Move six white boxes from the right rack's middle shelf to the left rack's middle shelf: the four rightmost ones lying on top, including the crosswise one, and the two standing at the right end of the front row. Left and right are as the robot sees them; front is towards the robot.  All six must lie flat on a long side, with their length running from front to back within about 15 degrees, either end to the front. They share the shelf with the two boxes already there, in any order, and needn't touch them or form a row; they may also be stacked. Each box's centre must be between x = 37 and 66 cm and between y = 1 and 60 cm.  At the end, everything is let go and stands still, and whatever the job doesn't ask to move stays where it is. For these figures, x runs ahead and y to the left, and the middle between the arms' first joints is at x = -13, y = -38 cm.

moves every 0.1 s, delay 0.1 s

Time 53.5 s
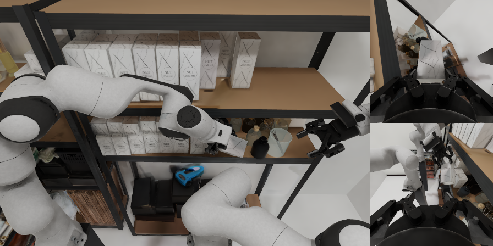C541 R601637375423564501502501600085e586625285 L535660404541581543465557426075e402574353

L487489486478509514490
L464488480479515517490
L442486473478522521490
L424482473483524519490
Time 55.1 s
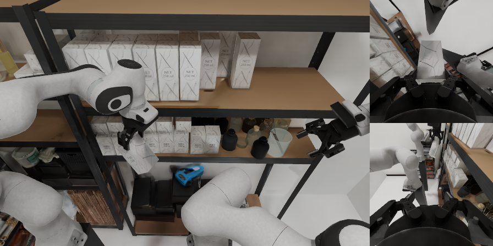C541 R601637375423564501502501600085e586625285 L440649390486599500460494409075e371573301

L408496481503453499490
L408498485503451498490
L409499488504451498490
L408501492504451499490
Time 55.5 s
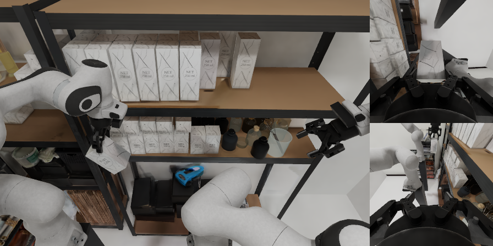C541 R601637375423564501502501600085e586625285 L415649388484599496501496400075e369582286

L408503496505451500490
L409505499505451500490
L410507502505451500490
L412509506505451499490
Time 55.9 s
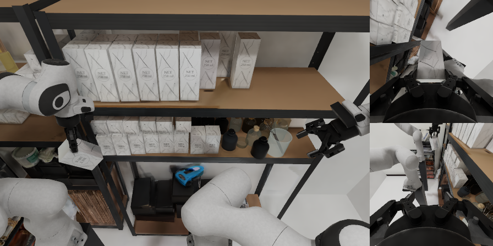C541 R601637375423564501502501600085e586625285 L386650389484598492550501413075e377589277

L414511512505451498490
L415514518506452497490
L416516523506452497490
L418520530505453496490
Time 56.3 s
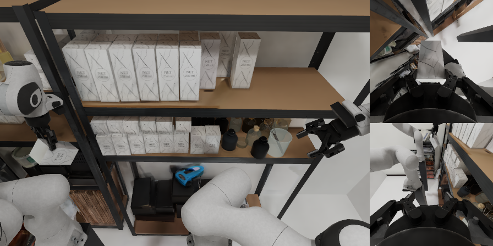C541 R601637375423564501502501600085e586625285 L354654393488599493588507453075e391587283

L419523536505453495490
L420526542505454493490
L419526547506455492490
L421527553509458490490
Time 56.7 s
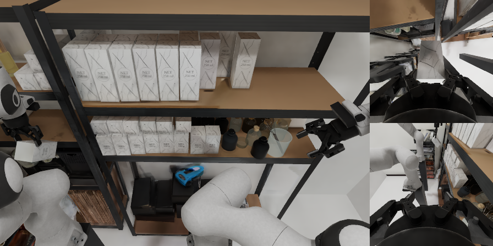C541 R601637375423564501502501600085e586625285 L330661402493600498600507499075e392576301

L423530557511460488490
L436537566520469486490
L447542573527477486490
L475542569531494492490
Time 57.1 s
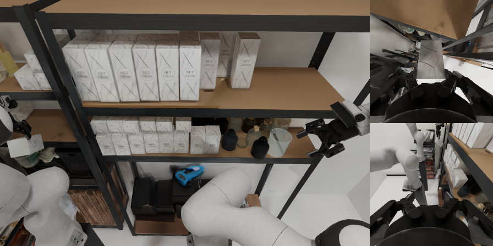C541 R601637375423564501502501600085e586625285 L310670416500599512596497529075e381568320

L500540562533508498490
L520532553530515504490
L530526544527516508490
L528521537522513510490
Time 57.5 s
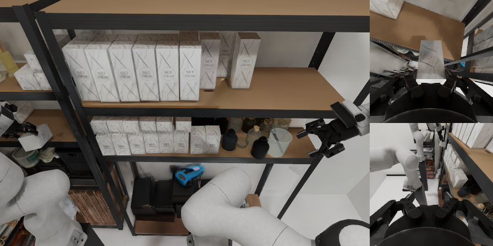C541 R601637375423564501502501600085e586625285 L307682434504590543597487519075e369566332

L523518534518511510490
L517517538515508510490
L512518546513507509490
L504516557509504507490
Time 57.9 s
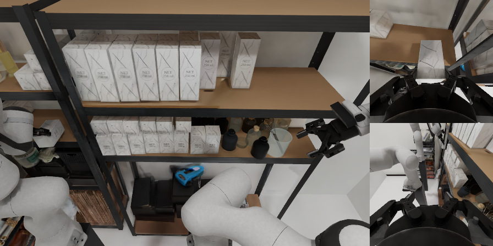C541 R601637375423564501502501600085e586625285 L317688443503579562600495502075e365567340

L497516566505502505490
L493516564503499502490
L492518559
L494519548
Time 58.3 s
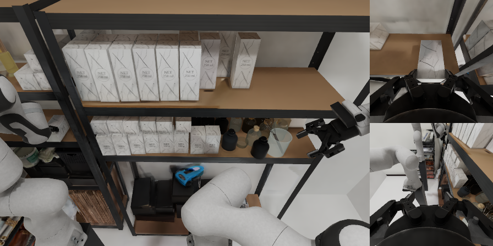C541 R601637375423564501502501600085e586625285 L317692458501576564600500498075e365569354

L497519539
L499517530
L500515525
L501509520503499499490
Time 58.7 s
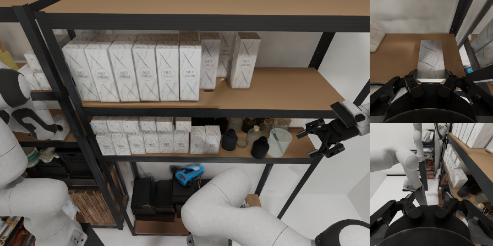C541 R601637375423564501502501600085e586625285 L316698464500577564600501499075e365572364

L501503516503499499490
L502502513
L502502512
L502502512
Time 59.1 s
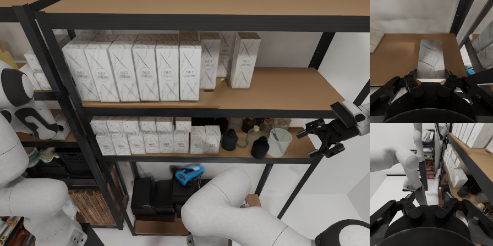C541 R601637375423564501502501600085e586625285 L316699465500577564600501498075e365573367

L502502512
L502502511
L502502508
L501501505
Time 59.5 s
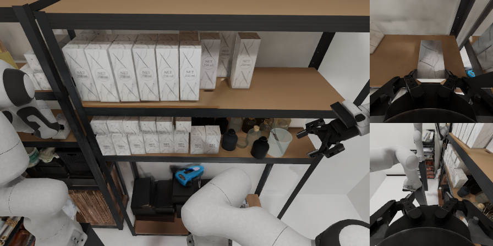C541 R601637375423564501502501600085e586625285 L316699468500575566600500499075e365574368

L501501501
hold
L500501498
L500501498
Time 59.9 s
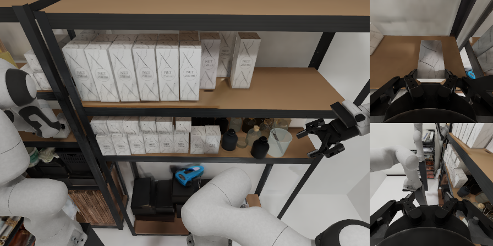C541 R601637375423564501502501600085e586625285 L317699469500575566600500499075e365574369

L500501498499499500514
L500501497499499500510
L500500497499499500510
L500500496499499500505
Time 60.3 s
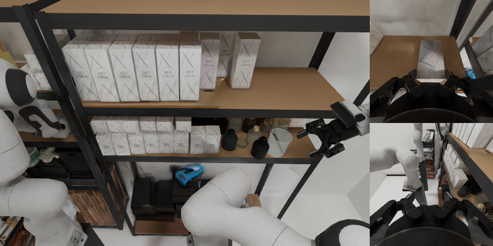C541 R601637375423564501502501600085e586625285 L317699469501575566600500499085e365574369

L500492490
L500485484
L499477472497499499500
L500469461496500497500
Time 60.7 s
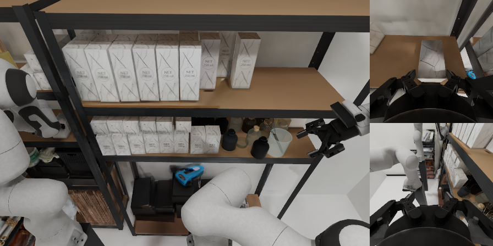C541 R601637375423564501502501600085e586625285 L316698468500576565600500501085e365573367

L500476448490500494500
L498485439486500491500
L496499432481499490500
L496509430478498490500
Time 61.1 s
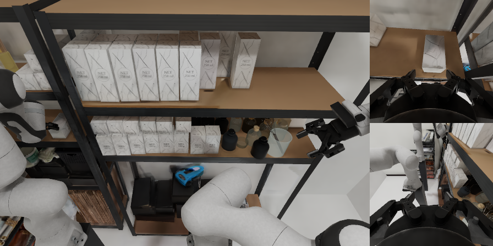C541 R601637375423564501502501600085e586625285 L313695458503583556600495502085e364571359

L499512429476495492500
L502511431475492494500
L510503437477488497500
L517495442478486499500
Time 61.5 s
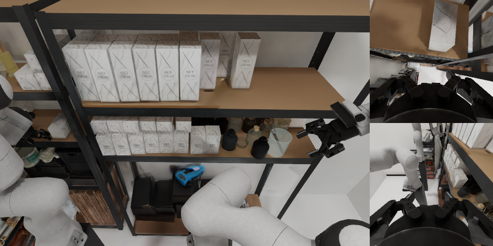C541 R601637375423564501502501600085e586625285 L309701437507596528599489513085e362568350

L527485445479482501500
L535477447480478502500
L546465447478472503500
L554457445477467504500
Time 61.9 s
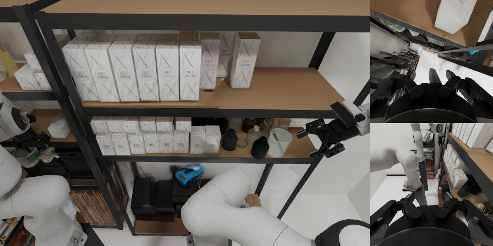C541 R601637375423564501502501600085e586625285 L318698423504600503592495538085e364567339

L560449446477464504500
L562445448479463504500
L561444452483465504500
L560445457488466503500
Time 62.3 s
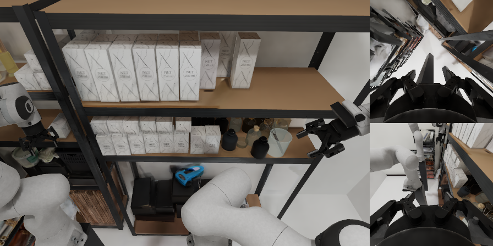C541 R601637375423564501502501600085e586625285 L339683410509598480572508569085e372567324

L563446465495468502500
L565447470499470503500
L567448476505475507500
L569450480510478510500
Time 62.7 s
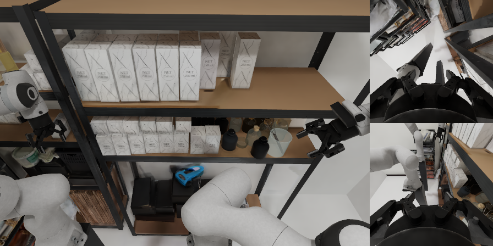C541 R601637375423564501502501600085e586625285 L357669404517596477550512586085e379570309

L572457483515483515500
L574464485518487518500
L575476487521493522500
L575485491523498525500
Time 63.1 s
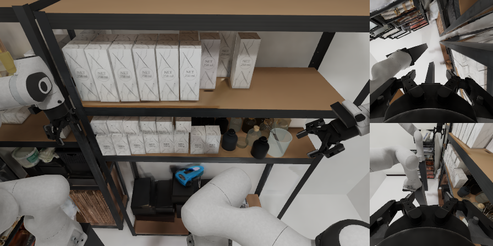C541 R601637375423564501502501600085e586625285 L383653403510599491536505593085e386580290

L573498497525505529500
L571507505528510531500
L568516512529515532500
L567520517530519531500
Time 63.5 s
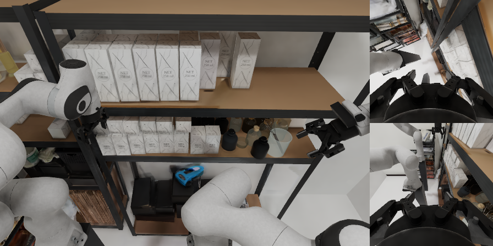C541 R601637375423564501502501600085e586625285 L411650401486598516545492589085e388592276

L566521522530523530500
L566520526530525529500
L564519531530528528500
L562518536530529528500
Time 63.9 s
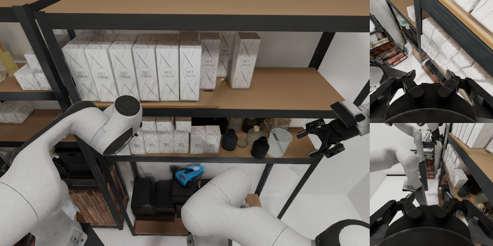C541 R601637375423564501502501600085e586625285 L442658405474580553575482564085e394599272

L560519543530531526500
L560520547530532524500
L558521551529533522500
L556522552529534521500
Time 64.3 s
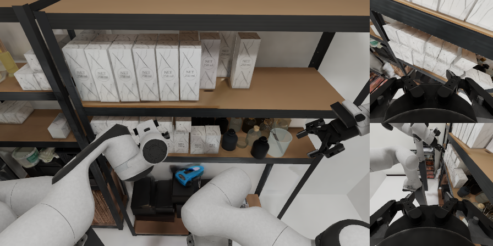C541 R601637375423564501502501600085e586625285 L468666412489558580595481526085e406607272

L551522554528531520500
L548524554528529518500
L541524553526524516500
L536525553523520515500
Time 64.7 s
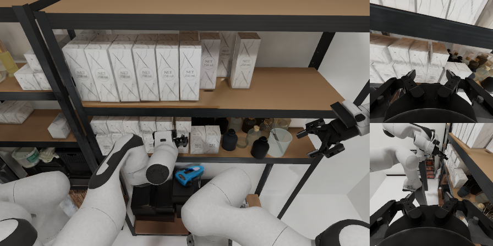C541 R601637375423564501502501600085e586625285 L489670423516537591598486488085e423619277

L523524547518513514500
L513522542513508512500
L501519531509503511500
L494517522506501509500
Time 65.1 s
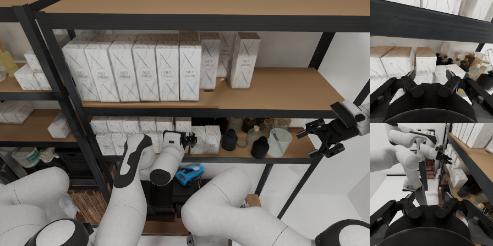C541 R601637375423564501502501600085e586625285 L498672432526526593597492475085e434631283

L489517516504500508500
L486518513503499508500
L484518514503499508500
L483518514503499508500
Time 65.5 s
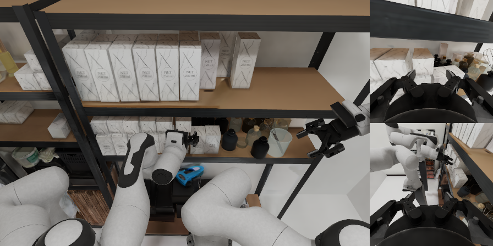C541 R601637375423564501502501600085e586625285 L500672432527525593596493474085e436633285

L484516514503499507500
L487511511502499505500
L492505506
L497500500
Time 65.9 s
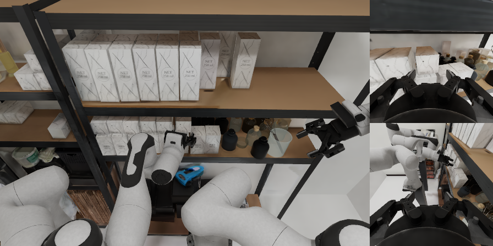C541 R601637375423564501502501600085e586625285 L496677437524524594597501475085e438637286

L500498497
L501498495
L500498496
L500498496
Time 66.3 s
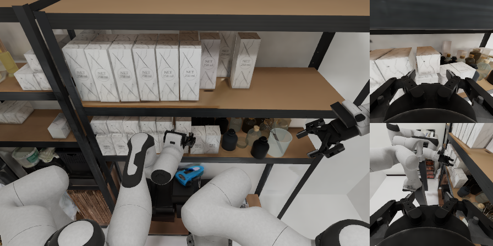C541 R601637375423564501502501600085e586625285 L496677437524524594597501475085e438638286

L499498496
L499498497
L498499498
L498500499
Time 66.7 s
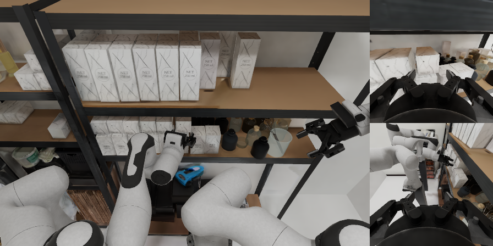C541 R601637375423564501502501600085e586625285 L496677436525523594597501474085e438638286

L498501500
L498501500
hold
hold
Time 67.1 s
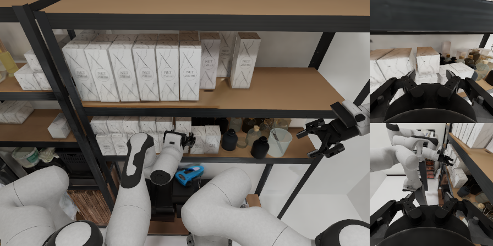C541 R601637375423564501502501600085e586625285 L496677436524524594597500475085e438637286

hold
hold
hold
hold
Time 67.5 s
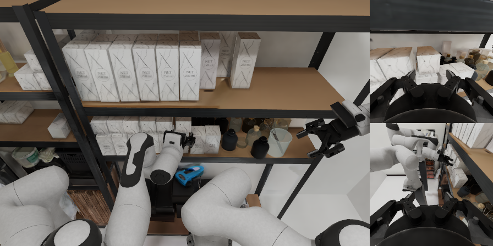C541 R601637375423564501502501600085e586625285 L496677436524525594597500475085e438637286

hold
L501501511501499500500
L500502521500498500500
L501501530
L503501536
L507501531
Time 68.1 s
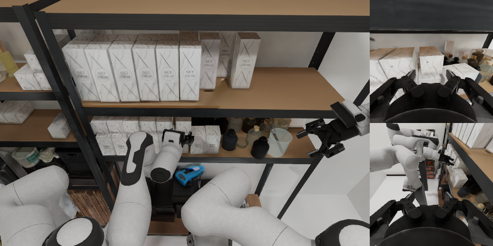C541 R601637375423564501502501600085e586625285 L493677440521525595598500478085e439636288

L511502523
L513503515
L514504510
L517504509
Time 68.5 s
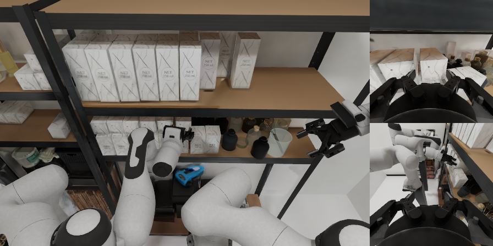C541 R601637375423564501502501600085e586625285 L494676444521524595598500478085e442636292

L521504509
L518504512500498501500
L514504515500494501500
L510504521500488500500
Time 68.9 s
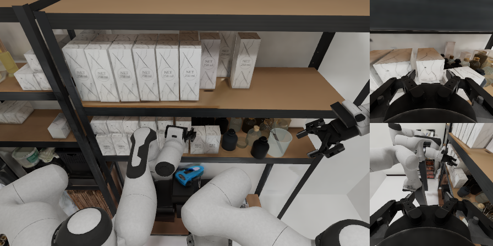C541 R601637375423564501502501600085e586625285 L496677445519525595598500481085e442636293

L508502526501483500500
L508500526502483499500
L509500525503486498500
L509501521504491498500
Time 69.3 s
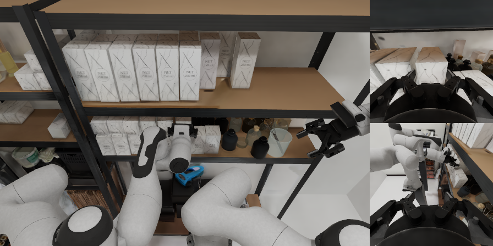C541 R601637375423564501502501600085e586625285 L496677448503528596600502496085e443636294

L507502519505496498500
L506501517505498498500
L504501515505499498500
L504501514505499498500
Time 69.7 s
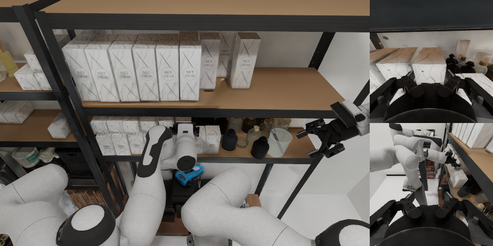C541 R601637375423564501502501600085e586625285 L497677450498528596600502501085e444638295

L504501514505499498500
L503502513505499499500
L503503511504500500500
L502503507503500500500
